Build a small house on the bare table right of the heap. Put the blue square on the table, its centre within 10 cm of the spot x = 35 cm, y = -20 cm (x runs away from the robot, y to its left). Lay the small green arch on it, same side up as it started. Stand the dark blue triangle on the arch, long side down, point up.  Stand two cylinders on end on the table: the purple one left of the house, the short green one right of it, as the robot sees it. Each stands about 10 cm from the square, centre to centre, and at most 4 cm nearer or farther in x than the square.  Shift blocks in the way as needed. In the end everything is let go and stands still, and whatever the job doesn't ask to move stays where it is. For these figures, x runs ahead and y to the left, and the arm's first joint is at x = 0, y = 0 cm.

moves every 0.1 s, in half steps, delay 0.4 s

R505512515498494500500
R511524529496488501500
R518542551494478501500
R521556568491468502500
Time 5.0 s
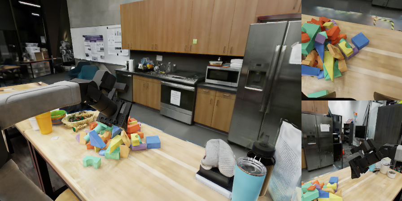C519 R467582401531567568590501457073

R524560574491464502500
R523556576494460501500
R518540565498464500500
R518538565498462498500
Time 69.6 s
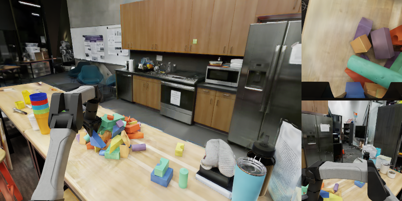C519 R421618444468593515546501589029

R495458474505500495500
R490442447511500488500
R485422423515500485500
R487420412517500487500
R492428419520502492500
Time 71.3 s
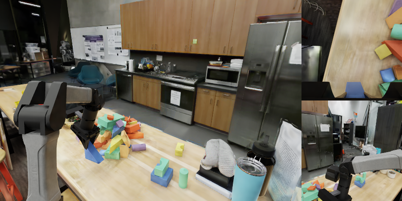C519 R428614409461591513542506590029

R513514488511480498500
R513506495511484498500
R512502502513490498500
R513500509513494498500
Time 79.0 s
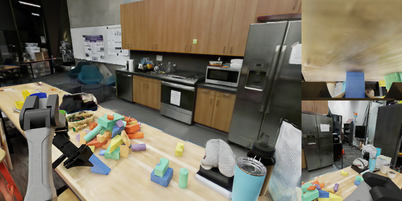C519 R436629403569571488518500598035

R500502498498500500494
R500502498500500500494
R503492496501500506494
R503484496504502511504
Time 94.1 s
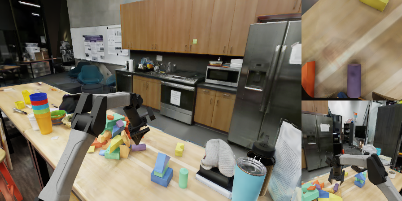C519 R482622440538591516519510402067

hold
hold
R508518502500500502494
R515532505500500502494
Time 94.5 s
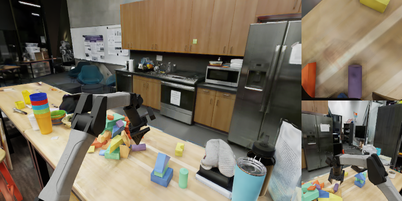C519 R482622440538591517519510402067

R519546506500500502489
R517548506
R518540502500500502493
R516534499
R513528498
R507528495
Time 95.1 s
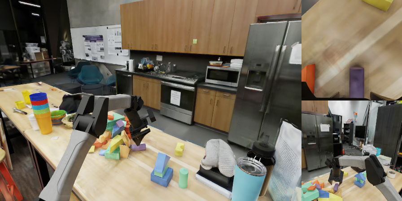C519 R483626442539591517519510402054

R505528495
R504530493
R504530493
R504526491
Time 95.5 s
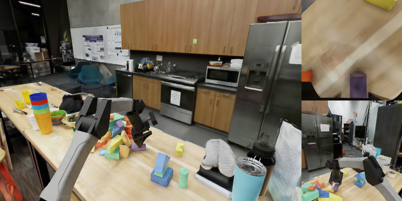C519 R485630443539590518518511402052

R502520490
R502514490
R502512490
R502510490
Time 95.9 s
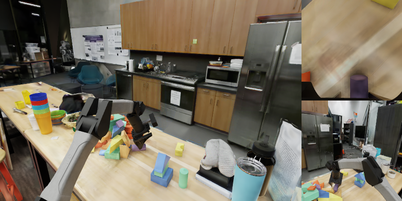C519 R486633443539590518518511402052

R500510490
R500510490
R498510491
R497506495
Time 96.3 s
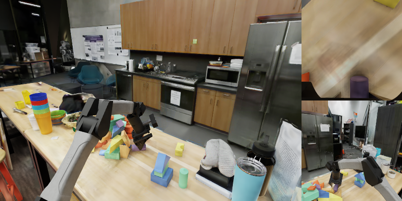C519 R486634444539590518518512402052

hold
hold
hold
hold
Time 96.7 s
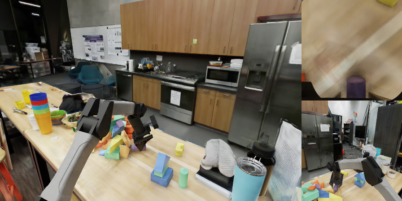C519 R486635442538591517518510402052

hold
R500498502500500498494
R500498502500500498494
R500498500500500498489
R500498500500500500489
R500498500500500500494
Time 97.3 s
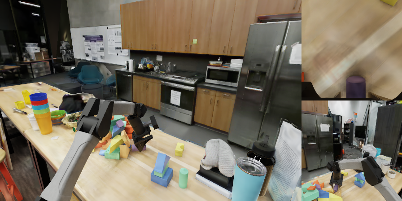C519 R486635442538591517519510402050

R500496500500500500489
R500496500500500500489
R500496500500500500489
R500496500500500500489
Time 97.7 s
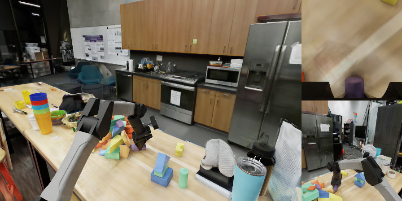C519 R486636442538591517519511402031

R500496500500500500494
R500496500500500500494
R502488498500500500494
R503480496500500500504
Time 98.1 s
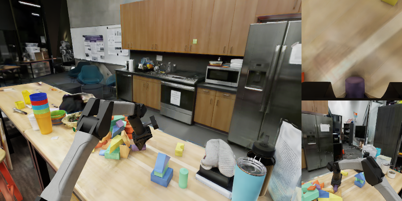C519 R486636442538591517519511402027

R513468488496496499500
R524458480496494499500
R534452464494488499500
R539456447494484499500
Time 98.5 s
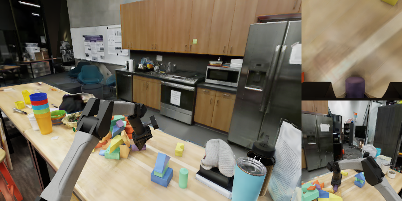C519 R486636442537591517519510402026

R529458426497476495500
R517452416502468490500
R499448422513460484500
R495446444525456478500
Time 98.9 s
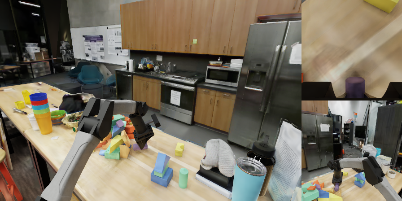C519 R489633439537592515522507403026

R500452480529466479500
R496460487524468482500
R489466484521468486500
R483474474515472489500
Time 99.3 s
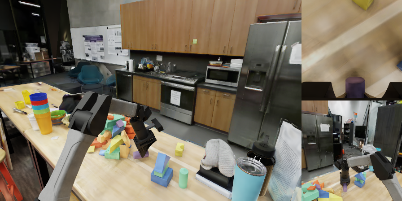C519 R489632421535593513535500406026

R471478463507474495500
R471480470505476497500
R469484471502478498500
R469492473500480500500
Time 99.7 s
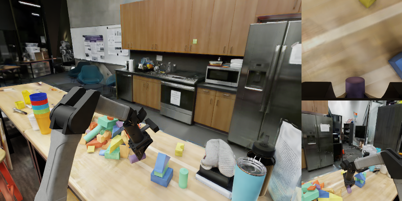C519 R485630414536590524549503413026

R473498480500484500500
R475500483500488500500
R478498489502490498500
R484496499504492499500
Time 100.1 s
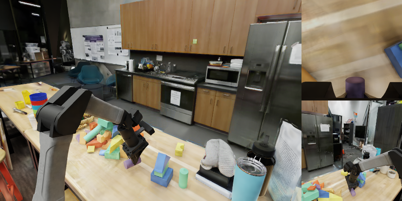C519 R480630406533591526558502419026

R491496504507494497500
R494496509509494498500
R494500507509496498500
R494502509509496498500
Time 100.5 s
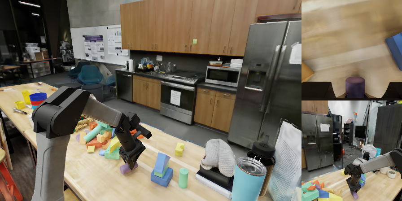C519 R477633402530593523562499422026

R496504509509496498500
R498498512509496498500
R498496512507496497500
R498496512507498497500
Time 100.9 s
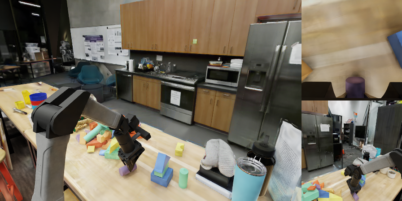C519 R476635401530593523563499422026

R498496512509498498500
R498496512509498498500
R498496512509498498500
R498496512507498497500
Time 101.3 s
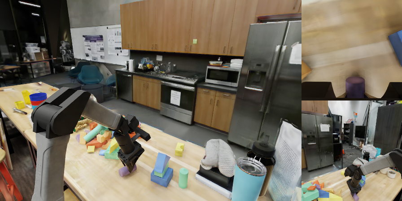C519 R476636401530593523564499423026

R498494512506498499500
R500494510
R500494510
R500494510
R500494510
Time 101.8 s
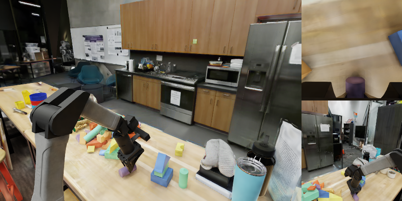C519 R476636401531592524564499423026

R500496508
R499498496
R501500486494502501500
R501500486494502501500
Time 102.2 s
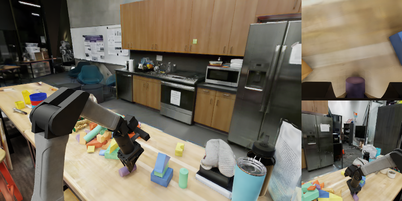C519 R476636402531591526564500424026

R501500486494502501500
R500500488494502501500
R502500490
R503498495
R504496499
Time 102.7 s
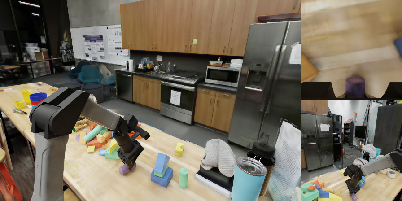C519 R476635404530591529565503424026

R504496503
R504496503
R503496505
R503496505
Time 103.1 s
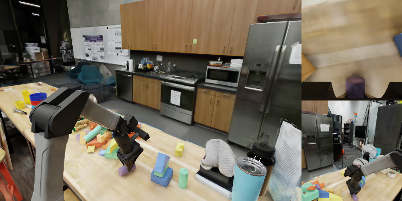C519 R475636402529592527565501424026

R502498502500500500526
R498500498500500500526
R499500496493500507519
R499502496487500514500
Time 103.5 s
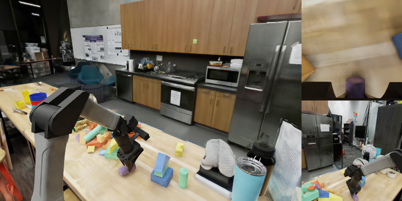C519 R475635402530592526565501424026

R502502500479500524500
R500516498471500535500
R493528486463500543500
R481534474458498549500
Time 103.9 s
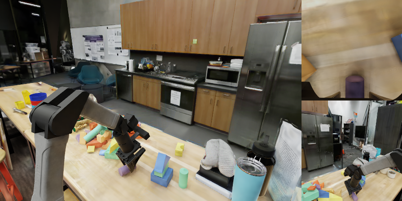C519 R476634403530592526565500424053

R474532468457496550500
R472528468457496552500
R470528465459496549500
R469526463462496545500
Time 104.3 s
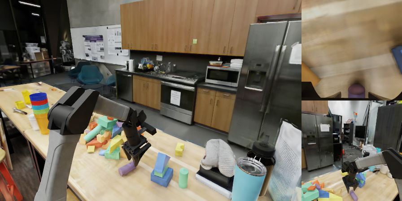C519 R480632408521596518563501423052

R467524463471496535500
R470520465479498524500
R475518472486498518500
R483518482491498513500
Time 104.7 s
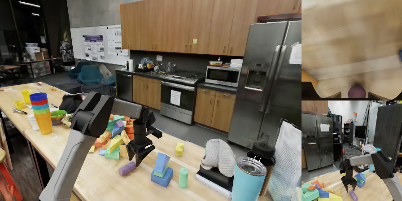C519 R481633408502600502563500423052

R488520489494498511500
R491522492496498509500
R493520493496500507500
R497516495497500505500
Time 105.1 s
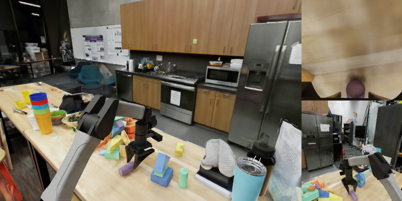C519 R478634405494600494564499423052

R499510496
R498506498
hold
hold
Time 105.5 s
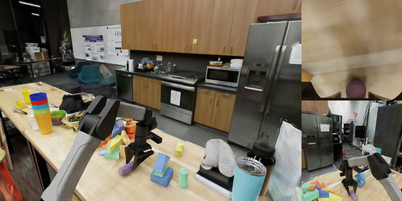C519 R477635405491599492564500423052

hold
R498500498500500500494
R498500498500500500494
R498500500500500500489
R500500500500500500489
R500500500500500500489
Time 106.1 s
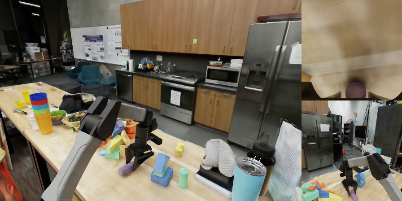C519 R477636404490599492564500423051

R500500500500500500489
R500500500500500500489
R500500500500500500489
R500500500500500500489
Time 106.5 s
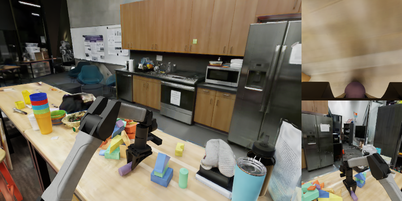C519 R477636404489599491564500423030

R500500500500500500494
R500500500500500500494
R502490500500500498494
R502480500502500498504
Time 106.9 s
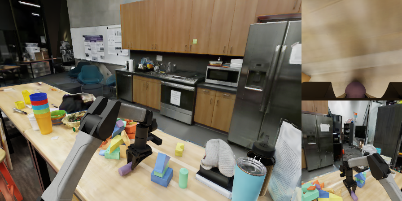C519 R477636404489599491564500423026

R504466501506498493500
R505452503509498487500
R513436505517496479500
R518422510525496468500
R528418514533494460500
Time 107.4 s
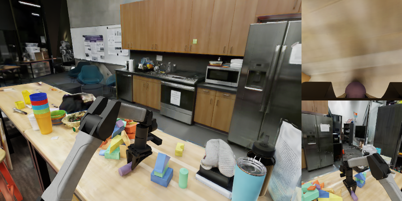C519 R477636404489599491564500423026

R534422521536494452500
R536430526537492448500
R537436530537492446500
R537440530537492446500
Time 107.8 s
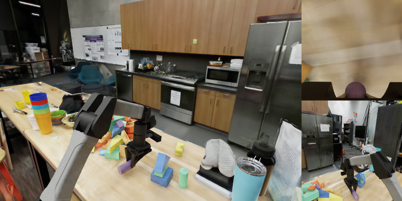C519 R477631402495600495565500424026

R539438530538492444500
R539442530538494444500
R537444530538496442500
R535448529536498442500
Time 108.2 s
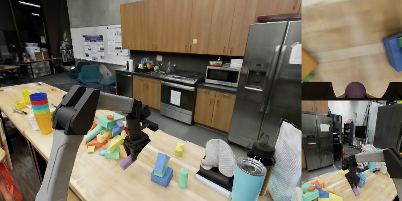C519 R479622402515598510567498426026

R535450528537498440500
R535448529537500440500
R535446528537500438500
R535440529537500438500
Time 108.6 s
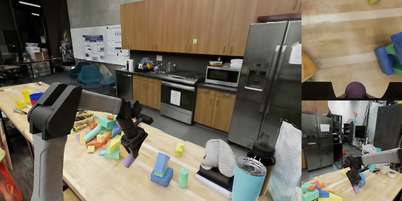C519 R481618402535590524569493428026

R535436528539502439500
R533434527539502439500
R534432525541502439500
R532430525541502439500
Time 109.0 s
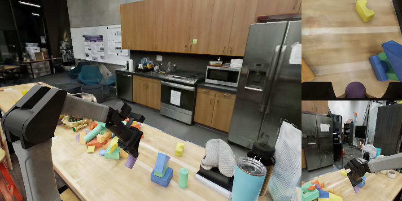C519 R483617402554576535568484429026

R530426524542502441500
R528430522545502448500
R528432522548502455500
R529448518553502468500
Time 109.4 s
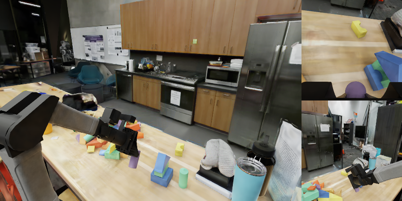C519 R484616402570556544565476428026

R529466518555500479500
R525494515555496493500
R524506513551494502500
R514492519542492502500
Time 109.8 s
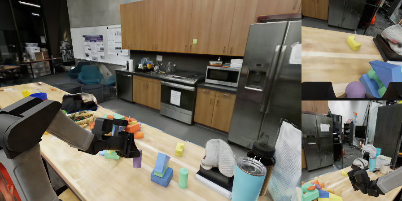C519 R487615403579534552561473425026

R507484526540492502500
R505484527537492499500
R504496521531494500500
R504496513522496500500
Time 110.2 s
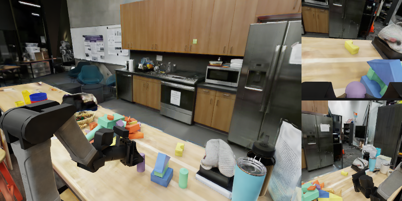C519 R490621401579524556560484422026

R504488513518498500500
R503482515519498498500
R504490513515500497500
R502500509513500498500
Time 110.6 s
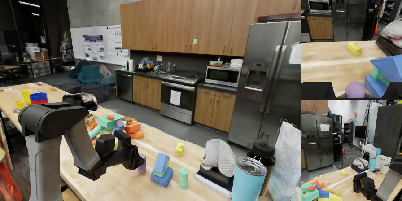C519 R491624402577520560562494422026

R503500507511500498500
R501502504510500500500
R501502504508500502500
hold
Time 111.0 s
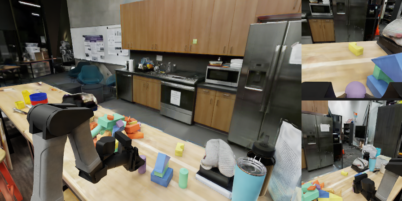C519 R491624403577517562563497422026

hold
hold
hold
hold
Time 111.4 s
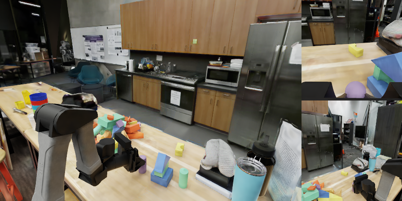C519 R492625404577514562563498422026

R497502504
R497502504
R497502504
R497502504
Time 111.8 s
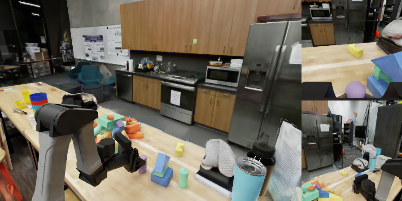C519 R492625404577514562562499422026

R497502504
R497502504
R497502504
R500498502500500500540
R500496500500500500540
R501488496498500500538
R504476493498504498517
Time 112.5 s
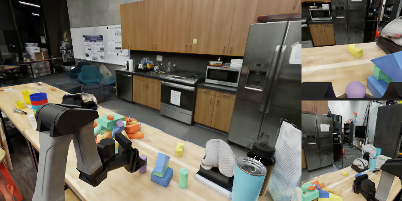C519 R492625404578514562562500422026

R500456490
R500434490503504495500
R493410482504504493500
R486402477501504494500
